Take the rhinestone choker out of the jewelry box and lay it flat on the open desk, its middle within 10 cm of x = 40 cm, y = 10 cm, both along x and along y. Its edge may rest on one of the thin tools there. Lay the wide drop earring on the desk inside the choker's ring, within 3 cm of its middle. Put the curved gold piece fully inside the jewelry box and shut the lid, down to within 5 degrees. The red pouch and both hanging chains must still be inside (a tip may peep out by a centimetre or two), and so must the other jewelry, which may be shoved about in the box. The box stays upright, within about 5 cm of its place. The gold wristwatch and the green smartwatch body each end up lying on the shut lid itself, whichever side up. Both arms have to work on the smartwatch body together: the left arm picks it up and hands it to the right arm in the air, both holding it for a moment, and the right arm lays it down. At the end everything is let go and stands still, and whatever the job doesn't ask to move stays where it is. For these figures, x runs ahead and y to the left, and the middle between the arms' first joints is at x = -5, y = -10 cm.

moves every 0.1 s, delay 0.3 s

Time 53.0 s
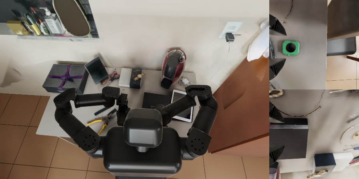C561 R518779355482567572514429569046e594701339 L471780331497597475400500509049e391706331

R499476502490498515500
R499482505490499515500
R500487506489499514500
R501490507488499514500
R501490508489500514500
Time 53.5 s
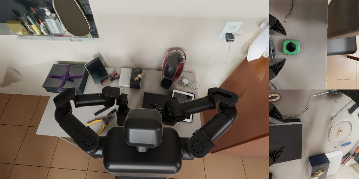C561 R516769354460574555527452584046e614694324 L471780331497597474400500509049e392705331

R502491510489500514500 Le501494502
R501491509488499514500 Le501493502
R502492509488500514500
R502492509488500514500
R502493509488500514500
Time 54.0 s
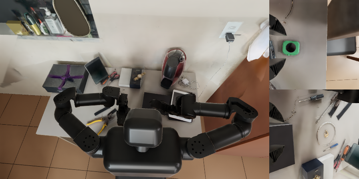C561 R515764357440571536532481593046e625694307 L471780331497597475400500509049e392704332

R502494509488500514500
R502495508487500514500
R502494509487500514500
R502494509488499514500
R502494508488499514500
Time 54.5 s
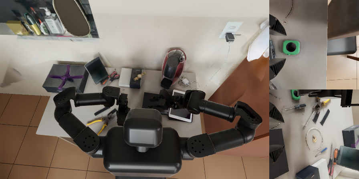C561 R515760360421559519531511595046e628696301 L471780331497597475400500509049e392704332

R501495508487499514500
R501495508487499514500e496512507
R501495508487499514500e496514507
R500493509488499514500
R500493508488499514500
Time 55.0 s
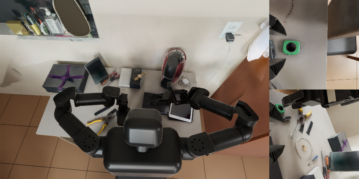C561 R515755363408538504521540589046e627699304 L471780331497597475400500509049e392703332

R500494508489499512500
R501498506493500507500
R501498504494500506500
R500496503493499508500
R500497504493499508500
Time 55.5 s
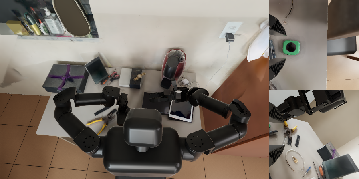C561 R514751367402517497508560580046e624704308 L471780331497597475400500509049e392703332

R500499503495500506500
R500499503495500505500
R500497503494500506500 Le501495502
R500499502496500504500 Le501495502
hold
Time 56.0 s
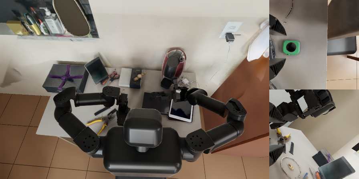C561 R514749368400504494498568573046e622707311 L471780331497597475400500509049e392703332

hold
hold
hold
L499509496499502500511
L499516494499505500511
L498520493499504500508
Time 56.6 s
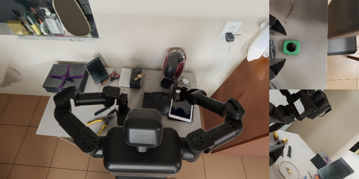C561 R514749369400500494496570571046e621708312 L471780331497597475400500509049e392703332

L498518494
L498516494
L499509497
L499507498
L499508499
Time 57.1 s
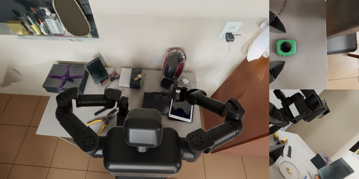C561 R514749369400500494496571571046e621708312 L471788328497597474401500514059e393705333

L499509497
L499507498
L500505499
L500505499
L499506499
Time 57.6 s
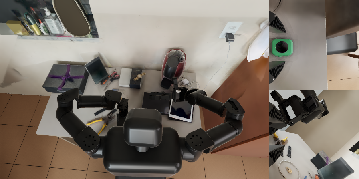C561 R514749369400500494496571571046e621708312 L471791327496596474401500514059e393707333

L499507498
L499505499
L500502499
hold
hold
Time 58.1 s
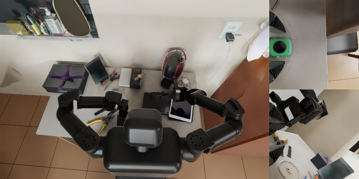C561 R514749369400500494496571571046e621708312 L471793326496596474401500514059e393708333

hold
L500501500500501500492
L500501500500501500492
L499501500500500500484
L499501500500500500484
L499500500500500500484
L500500500500500500485
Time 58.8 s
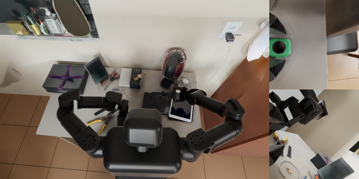C561 R514749369400500494496571571046e621708312 L471793326496596474401500515050e394708333

L500500500500500500489
L500500500500500500492
L500500500500500500492
L500494500
L500489500
